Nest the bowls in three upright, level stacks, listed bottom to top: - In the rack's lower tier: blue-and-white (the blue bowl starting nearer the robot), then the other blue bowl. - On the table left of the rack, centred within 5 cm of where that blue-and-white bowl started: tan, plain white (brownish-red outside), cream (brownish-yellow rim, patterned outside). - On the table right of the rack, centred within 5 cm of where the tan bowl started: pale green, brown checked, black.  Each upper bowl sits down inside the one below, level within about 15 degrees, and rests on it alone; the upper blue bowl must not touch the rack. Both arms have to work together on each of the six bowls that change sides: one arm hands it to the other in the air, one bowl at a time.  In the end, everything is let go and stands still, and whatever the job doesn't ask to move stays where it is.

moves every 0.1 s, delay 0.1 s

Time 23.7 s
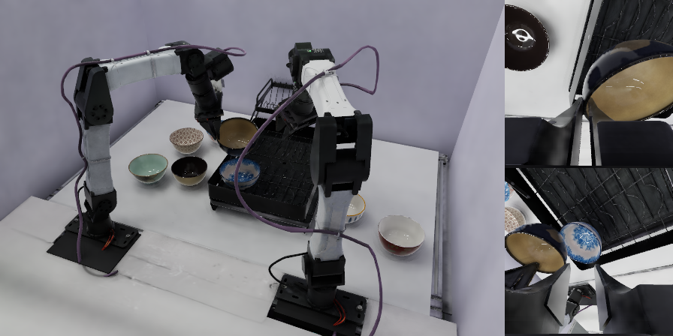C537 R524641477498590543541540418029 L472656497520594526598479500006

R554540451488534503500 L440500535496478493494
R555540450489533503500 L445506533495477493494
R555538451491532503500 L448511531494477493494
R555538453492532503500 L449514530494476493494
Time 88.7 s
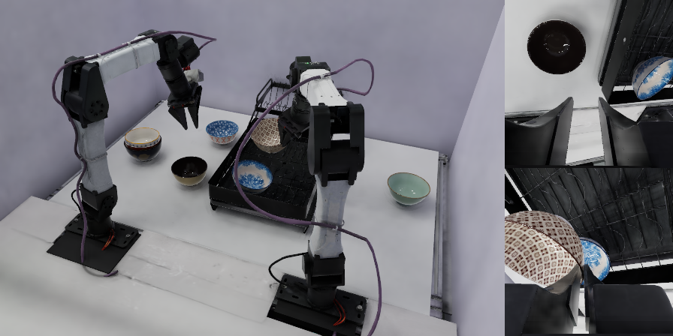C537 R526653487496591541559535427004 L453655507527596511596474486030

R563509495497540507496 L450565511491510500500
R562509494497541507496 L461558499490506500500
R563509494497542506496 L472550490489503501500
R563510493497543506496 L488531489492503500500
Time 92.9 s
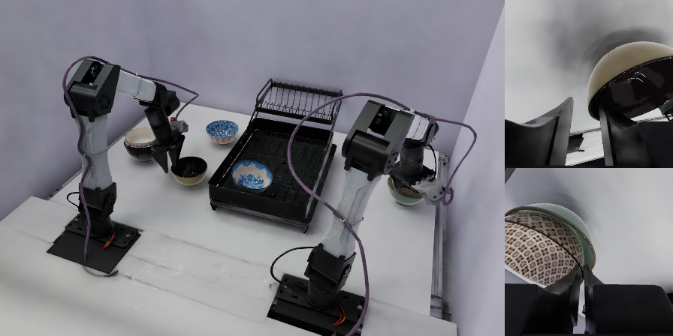C537 R607685474523597510416525452004 L436694506524597492596475486030

R496505500 L505500504
R496504500 L504500503
R496504500 L503500503
R497503500 L501500502
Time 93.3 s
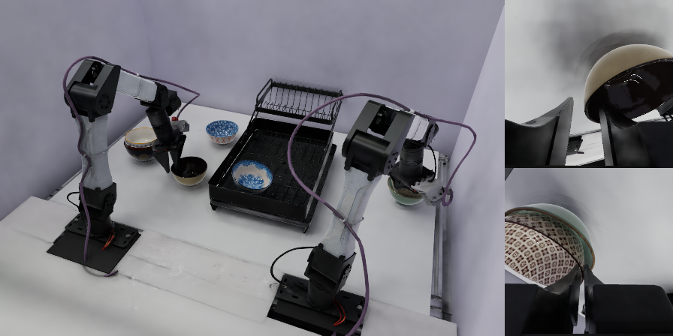C537 R607686474522597510416524452004 L437694507525597494596475486030

R498501500
hold
hold
hold
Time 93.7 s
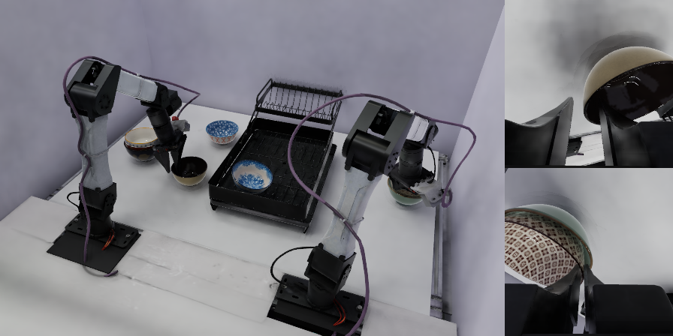C537 R606687474521597510416523452004 L437694507524597494596475486030

hold
R499499500500500500527 L500499500500500500470
R499499500500500500527 L500499500500500500470
R499499499500500500523 L500499500500500500481
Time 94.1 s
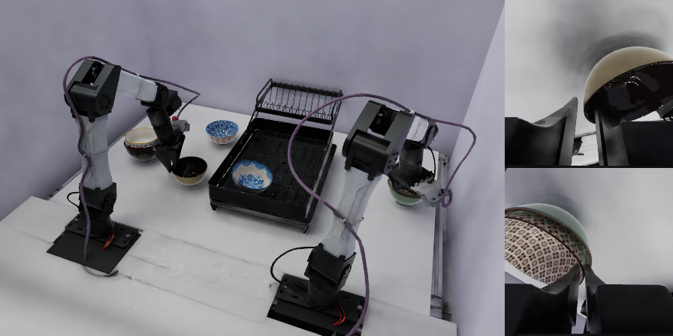C537 R606687475521597510416523452007 L437694507524597495596475486020

R498500498 L500499500500500500495
R498500498 L500499500500500500495
R498500498 L500499500500500500495
R498500498
R490488490496499503500 L497487493496499502495
R482477483494498505500 L494474486493498504495
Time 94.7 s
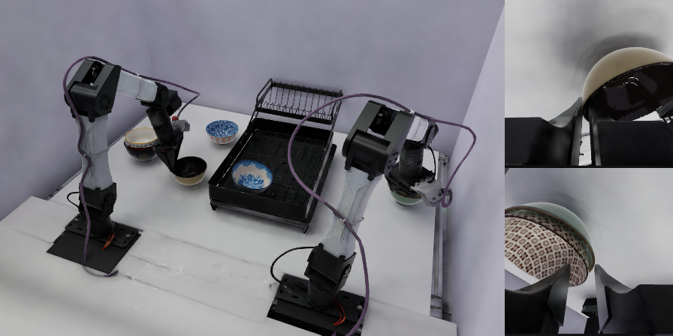C537 R607687475521597511416524452030 L437694507524597494596475486006

R469459493495489503500 L501454488495495504495
R462441508499480499500 L511435492499493503495
R450439526502469496500 L527426495505492501495
R440448534503461495500 L538424495510491500495
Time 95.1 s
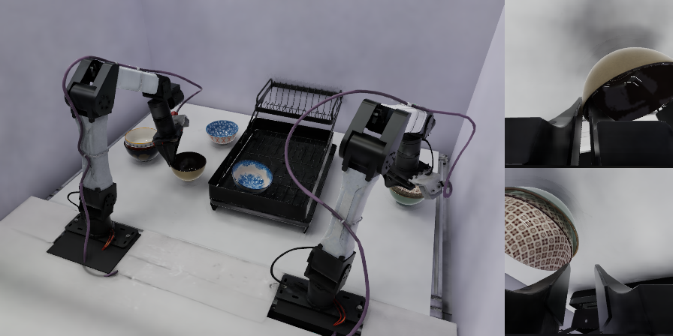C537 R600678474518598508420520443030 L438684506519598492598480490006

R433462530501458496500 L546430490511490498495
R432470525500458496500 L549436487511489497495
R432469519501459495500 L556445488512487494495
R432465517502459494500 L563449491514486490495
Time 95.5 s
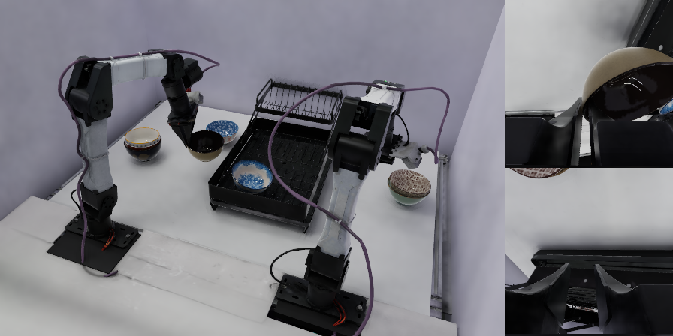C537 R582669484516597516445523419030 L452668504519598503598481490006

R432463512503458494500 L570461490514487485495
R432462509504458494500 L575470489514487482495
R432465503504458494500 L561482487511492485495
R431466499504458494500 L548488486508496487495
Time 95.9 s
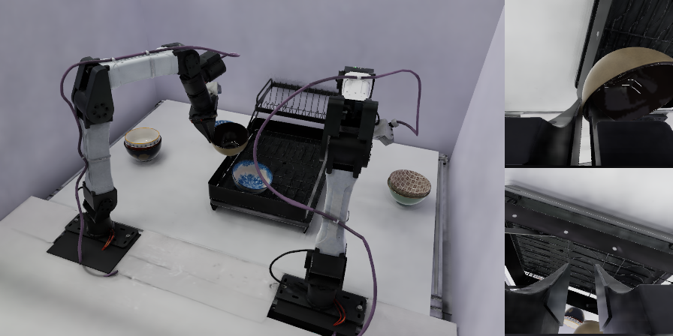C537 R558661491511596524489526404030 L473658495526595515597475494006

R431466495505457494500 L529489496506497490495
R432466492505457494500 L517491504504497492495
R434466487506457494500 L509492509504496494495
R435466484506457494500 L508492509504497494495
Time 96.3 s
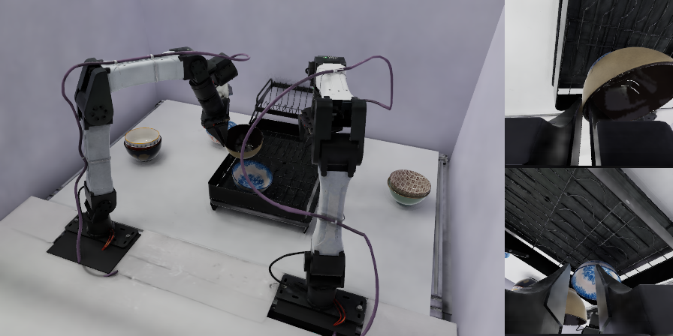C537 R539656491505595529525527407030 L481657490531594518595470493006

R436466479507458495500 L508493508503498494495
R437466477508459495500 L508493508503498494495
R448469479508467497500 L507492507503499495495
R458472484508476498500 L504493505502499496495
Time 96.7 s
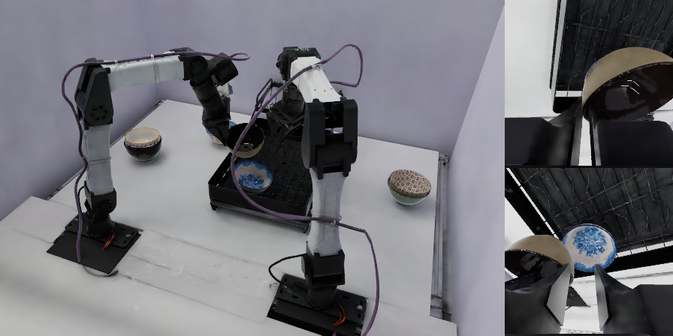C537 R515648485495594534566528430030 L482657492532593520595468494006

R477478491507486500500 L502494504502499497495
R490483496505493500500 L500495502
R497486499504496500500 L499495501
R499486500504498500500 L498496500
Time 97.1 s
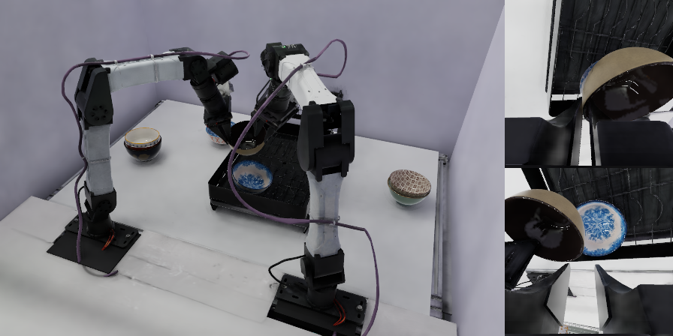C537 R507645482490593535576530442030 L484657493534592521594466495006

R498486501504498501500 L498497500
R498487501504498501500 L498498500
R498489501504499501500
R499493500
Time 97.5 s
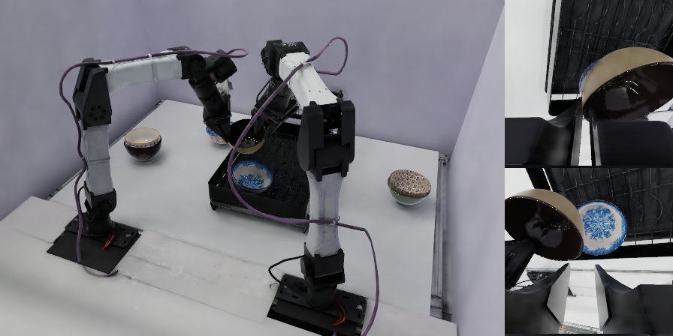C537 R507643482490593537576531443030 L483656493535591522594465495006

R499496499
R499498500
hold
R498501501
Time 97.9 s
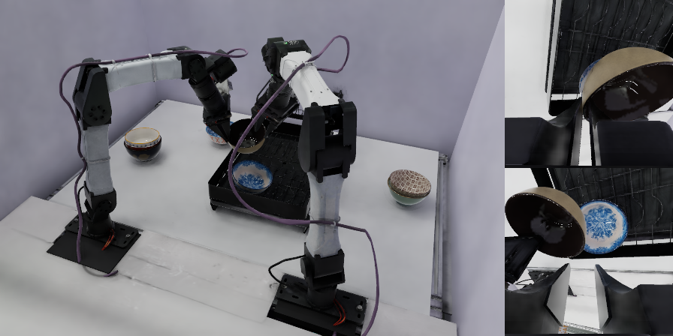C537 R507641482490592538576532444030 L483655493535591522594465495006

R499501501
R499501501
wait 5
R498506511504500500500
R496511520508500500500
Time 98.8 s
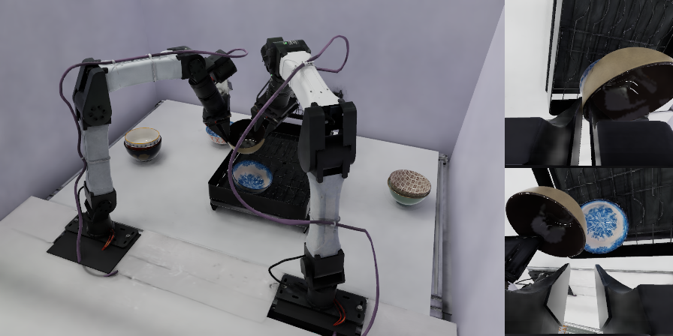C537 R507641482489592539576533444030 L483656493535591522594465495006

R496522522507500499500
R496530520505500498500
R499530512502500497500
R502527506499501497500
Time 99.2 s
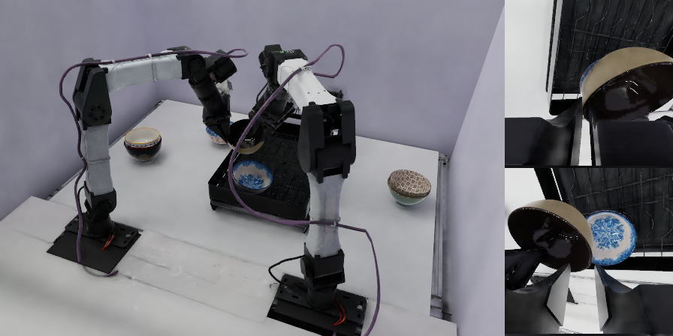C537 R505646486488590542576535446030 L483656493535591522594465495006

R503519503499501497500
R504512502499501497500
R504509502499501497500
R504508501499501497500
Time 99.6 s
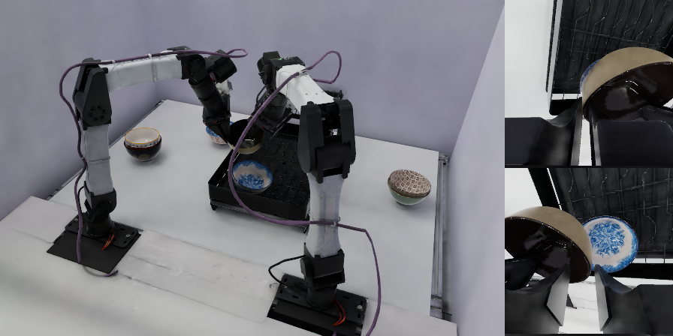C537 R505651487488590542577535446030 L483656493535591522594465495006

R504508500499501497500
R504508500499501497500
R504508500498501497500
R503506499
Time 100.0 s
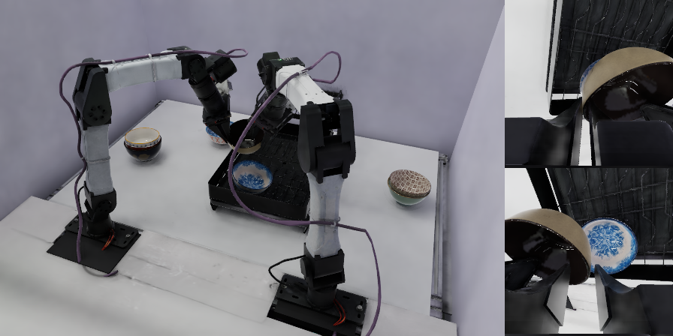C537 R505652488490590542577534446030 L483656493535591522594465495006

R502505500
R501504499
R500504499
R500504499
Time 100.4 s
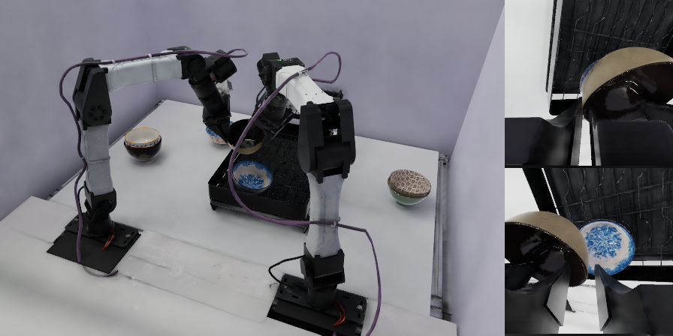C537 R506652488491590542577533445030 L483656493535591522594465495006

R500504499
R500503499
R500502499
hold
hold
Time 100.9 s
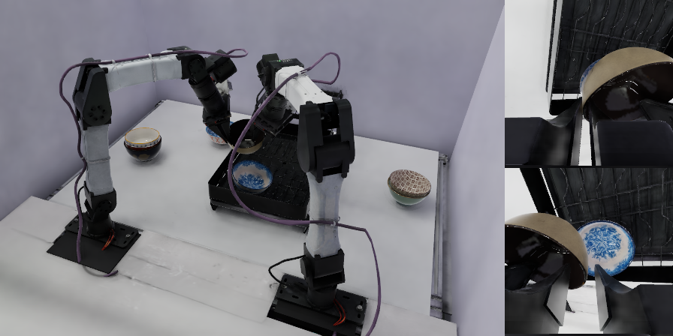C537 R506653488492591542577532445030 L483656493535591522594465495006

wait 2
R500500499500500501470
R500500499500500501470
R500500499500500501481
R498497501501500502496
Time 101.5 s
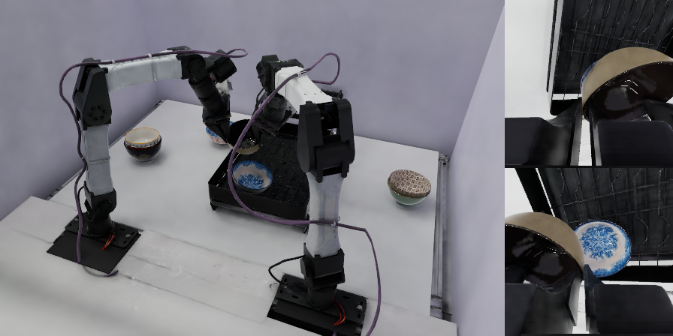C537 R506654487493591541578531446005 L483656493535591522594466495007

R499497501501501502496
R499497501501501502496
R499497501
R499497501
R499497501
R499497501
R499497501
R499497501
R499497501
R499497501
R499497501
R499497501
R499497501
R498497501
R498497501
R499497501 L501500500500500500525
R499498501 L501499500500500500525
R499498501 L489490491497501503522
R501498501502498498496 L474483481494502508500
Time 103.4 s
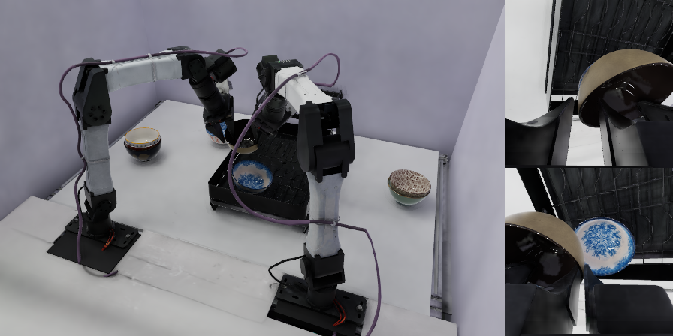C537 R505654487491591540576532443005 L483655493536591523593465495029

R503498502502498497496 L467468491492499507500
R504498501502498497496 L463458504491496505500
R517498502501504499496 L465471537492490502500
R529498502499510501496 L469494561492487501500
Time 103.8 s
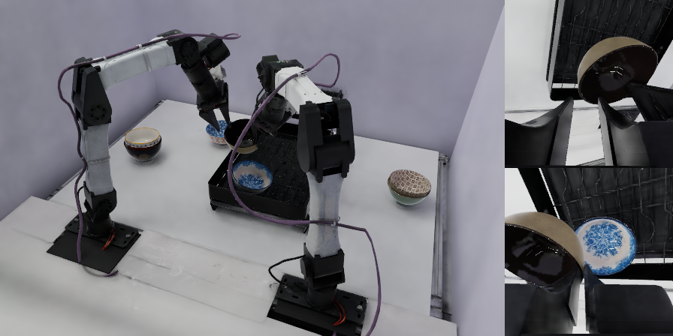C537 R505654487490591540576533443005 L479642495538590523592461500030

R550500507498522503496 L472531570490488504500
R566502511496533505496 L476552571488490505500
R571506511495540507496 L478558563489492503500
R570508510494542507496 L479557560491492501500
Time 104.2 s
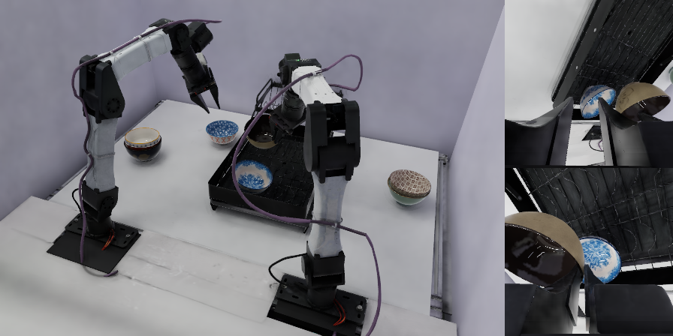C537 R521653490497591542560535428005 L470646520533591524590462521030

R567511506494542508496 L477555558491491500500
R566513503494542508496 L475558557489490500500
R567516500493543508496 L474562558488489499500
R569520498493543508496 L475560560489488498500
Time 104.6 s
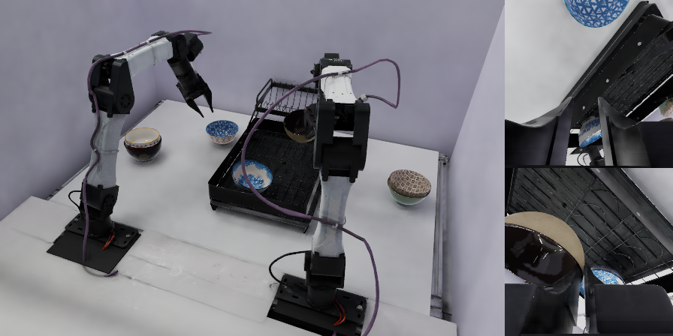C537 R544652493507591541522539410005 L462661540530593522585463537030

R570523494492544508496 L482553544492491499500
R571525492492544508496 L489546527493495500500
R571526488493544508496 L497531507494499500500
R570525485494543508496 L501517499495501500500
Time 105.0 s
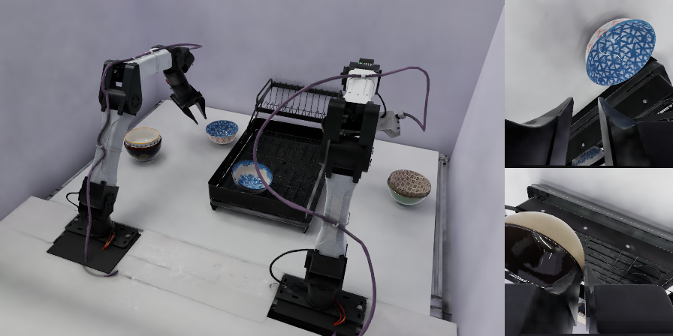C537 R567655492516592535479537410005 L455677555528594519580466549030

R570524481495543507496 L502510495496501500500
R570525478496543507496 L502509493495502500500
R569528474496542506496 L502509493495502501500
R569530472496541506496 L501510493495502501500
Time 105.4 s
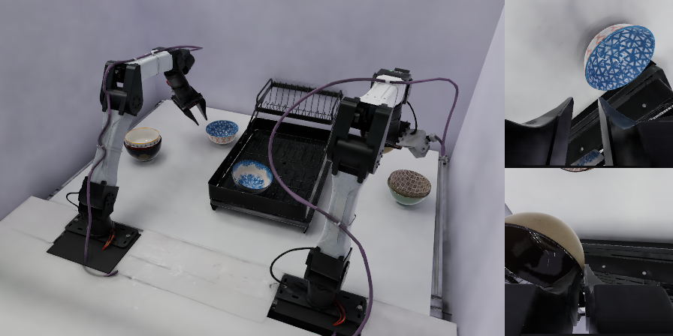C537 R586658487521594528445535424005 L456678556529594520580465549030

R554534473495532505496 L500510492495502501500
R539538475494523505496 L499509492495501501500
R520532484493513503496 L498506493496501501500
R507524493494506503496 L498503495
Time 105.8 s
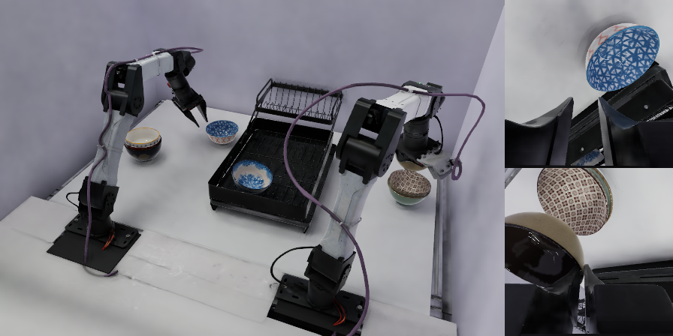C537 R606664476525595518419531450005 L456679556529594517580466550030

R503517499495502501496 L499502497
R502515499495501501496
R501516499495501501496
R501516498495501502496
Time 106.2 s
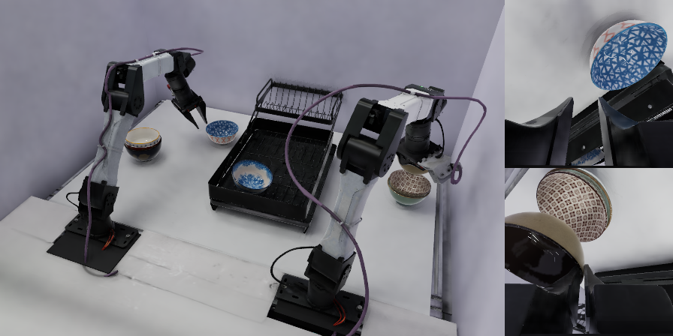C537 R607665476525595517417530453005 L456680555529595515580468551030

R501515498495501502496
R500511498496501501496
R499504498
R498499498
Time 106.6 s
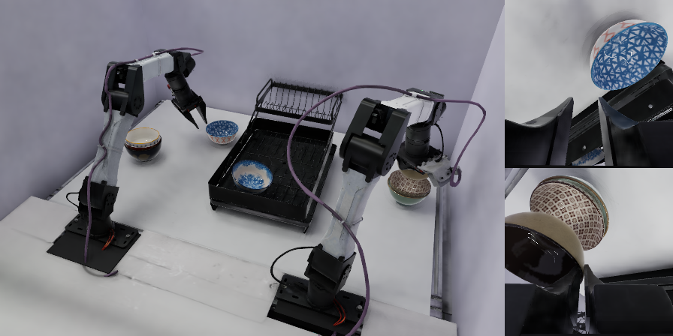C537 R608669476523596514416527452005 L456680555529595515580468550030

R497498499
R497498499
R498498499
R498498498
